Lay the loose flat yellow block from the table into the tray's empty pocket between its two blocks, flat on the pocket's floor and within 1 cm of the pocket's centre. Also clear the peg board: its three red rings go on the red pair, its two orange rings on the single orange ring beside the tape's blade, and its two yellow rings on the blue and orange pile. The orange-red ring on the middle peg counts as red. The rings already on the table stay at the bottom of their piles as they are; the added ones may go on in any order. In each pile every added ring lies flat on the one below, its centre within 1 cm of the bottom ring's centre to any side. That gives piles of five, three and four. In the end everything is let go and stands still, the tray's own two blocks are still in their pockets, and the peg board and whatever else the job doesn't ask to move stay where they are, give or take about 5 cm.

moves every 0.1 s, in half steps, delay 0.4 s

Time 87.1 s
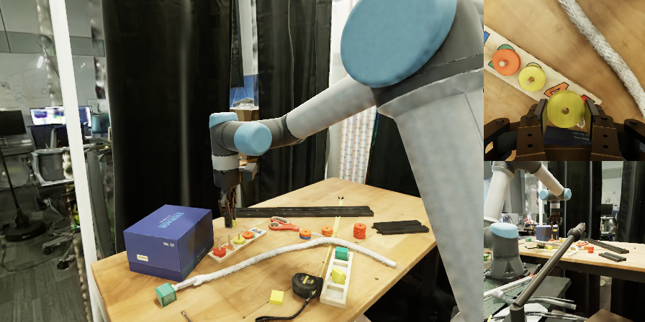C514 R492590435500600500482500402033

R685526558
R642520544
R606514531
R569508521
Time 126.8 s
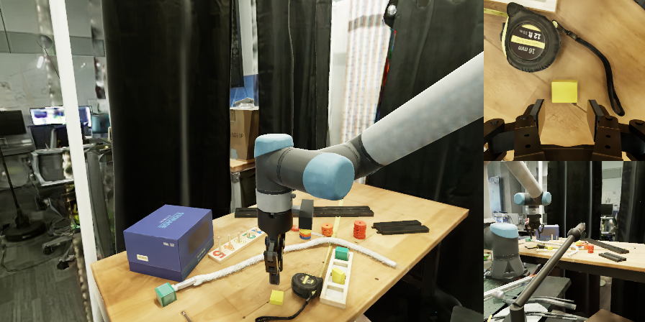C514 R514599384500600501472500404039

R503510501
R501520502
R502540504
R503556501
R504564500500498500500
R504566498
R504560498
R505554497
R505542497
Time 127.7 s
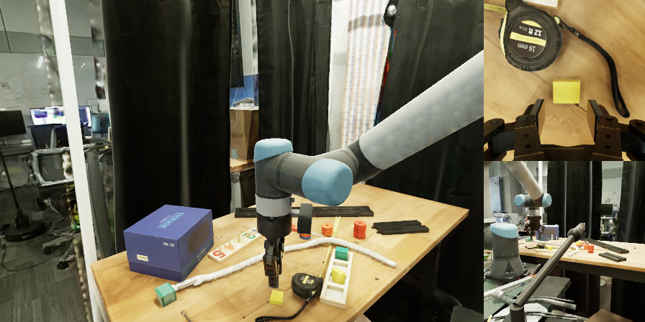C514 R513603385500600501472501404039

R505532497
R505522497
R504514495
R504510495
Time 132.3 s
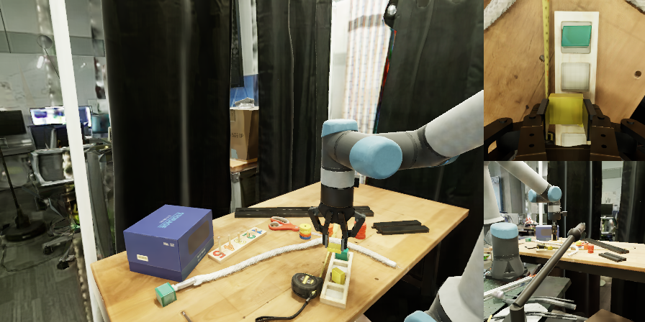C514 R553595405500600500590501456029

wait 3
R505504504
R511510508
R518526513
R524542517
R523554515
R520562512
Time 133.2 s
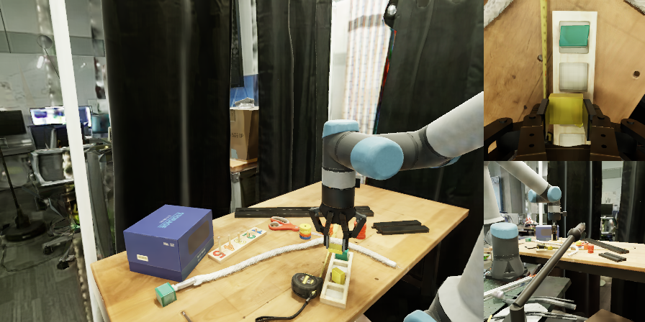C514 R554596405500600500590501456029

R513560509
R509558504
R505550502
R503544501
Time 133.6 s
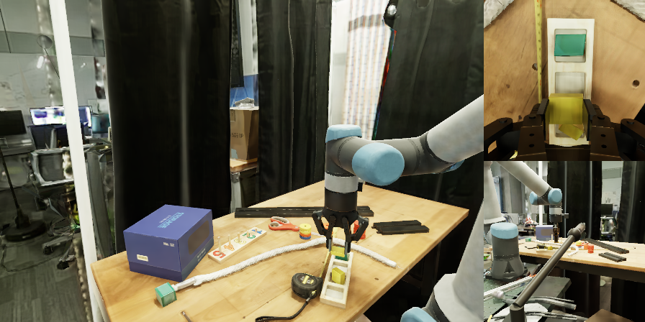C514 R557600407499600501590501456029

R502534499
R500524500
R500516500
R500510500
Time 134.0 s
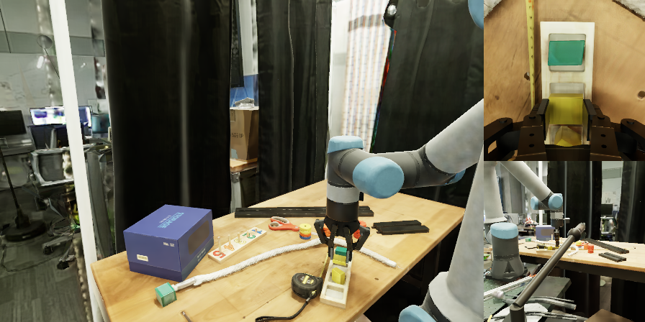C514 R558607408499600501590501456029

R500508500497500499514
R500506500497500499514
R500504500498500501514
R500502500500500500514
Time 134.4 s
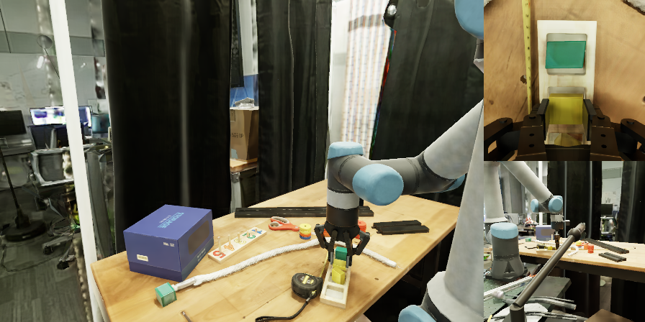C514 R558609408499600501590501456029

R498500501500500500508
hold
hold
hold
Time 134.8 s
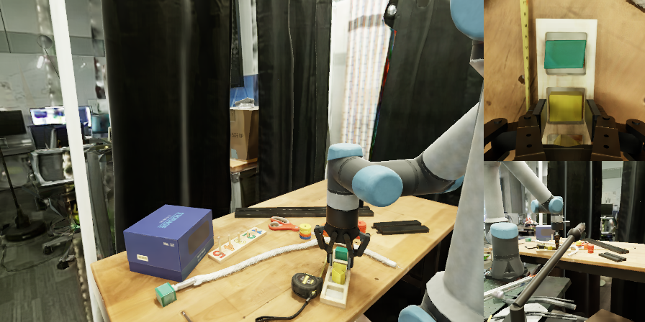C514 R558610407500600500590500456043

hold
R500488500
R500478500
R500452500500500500540
R500428500500500500540
R500396500500500500540
R500370500500500500540
R500364500500500500527
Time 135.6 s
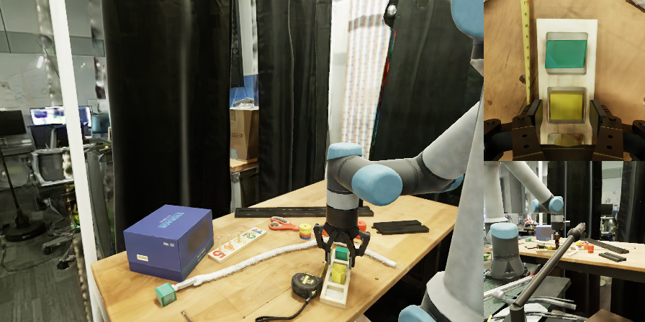C514 R558608407500600499590500456043

R502366499502500499512
R501390497
R501412497
R501442497
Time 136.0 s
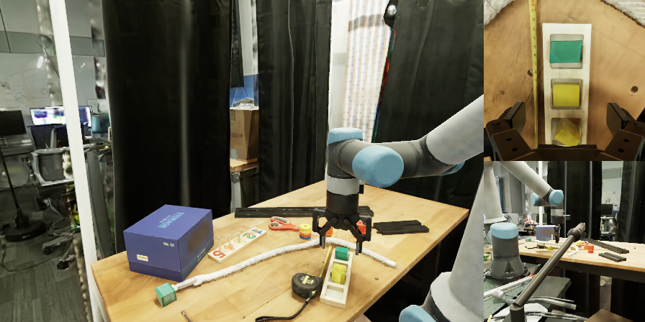C514 R558595408500600499590500456083

R502464499
R500480500
R500490500
R500494500
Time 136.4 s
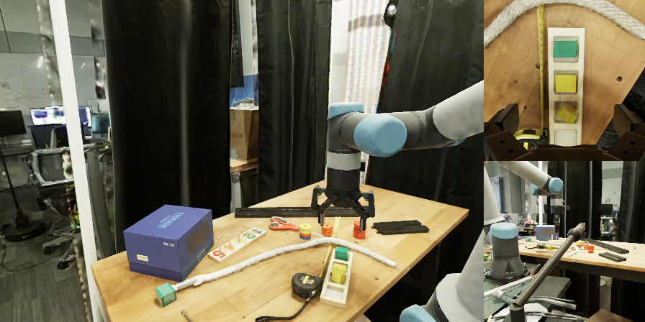C514 R558583407500600500590500456085

R500496500
hold
hold
hold
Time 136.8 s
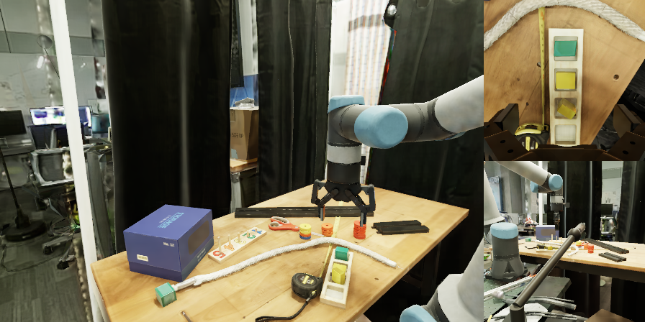C514 R558582408500600500590500456085

hold
hold
hold
hold
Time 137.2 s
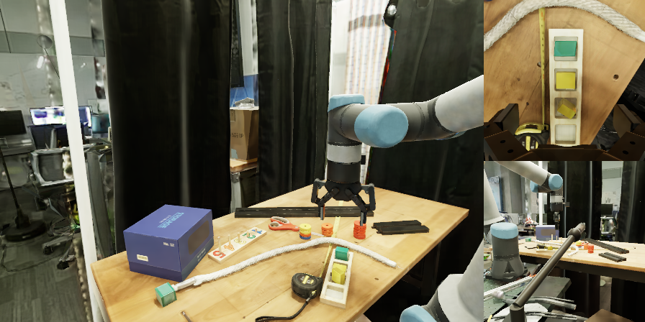C514 R558581408500600500590500456085

hold
hold
hold
hold
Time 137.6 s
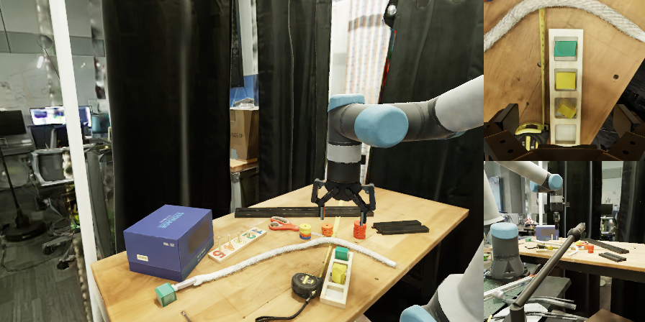C514 R558581408500600500590500456085

hold
hold
hold
hold
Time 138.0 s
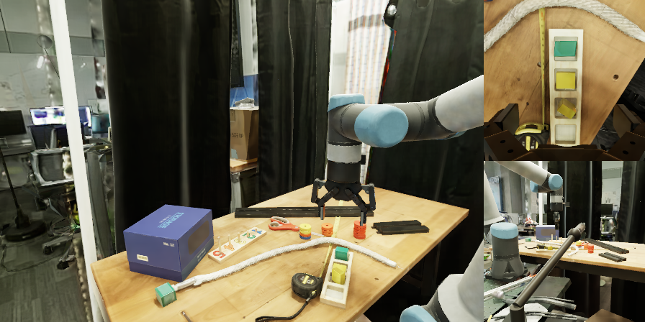C514 R558581408500600500590500456085

done
